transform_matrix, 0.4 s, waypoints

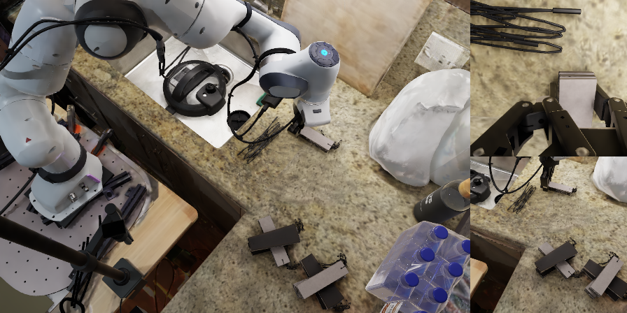R 469 481 165, 0 -1 -100, 0 100 -1, 35. Camera 627 -63 1157, -24 33 -91, 81 59 0
matrix: -1.000 -0.001 -0.001 0.469 -0.001 1.000 -0.007 0.481 0.001 -0.007 -1.000 0.165; gripper: 0.035

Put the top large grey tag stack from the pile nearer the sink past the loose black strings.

matrix: -1.000 -0.004 0.002 0.469 -0.004 1.000 -0.003 0.484 -0.002 -0.003 -1.000 0.164; gripper: 0.000
